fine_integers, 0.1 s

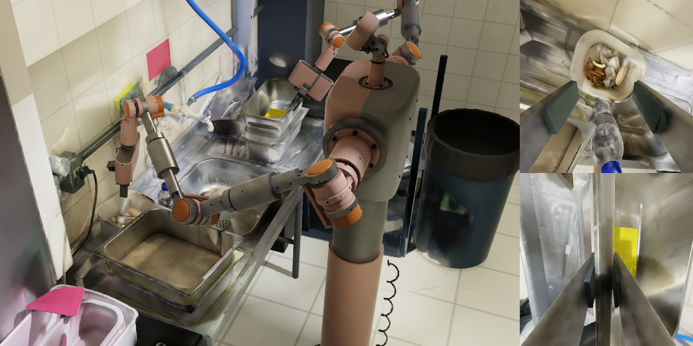R 369 -430 190, 45 24 -86, 89 -1 46, 13. L 658 262 204, 23 -7 -97, 32 -94 14, 60. Camera -251 1455 1240, 31 -77 -56, -93 -37 0
36872,-42984,18957,19815,20851,7462,1289,65839,26228,20423,29735,5154,3222,6037

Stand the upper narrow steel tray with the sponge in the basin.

37229,-39837,22746,18850,21797,7883,0,65919,26130,20644,29764,5070,3196,5988
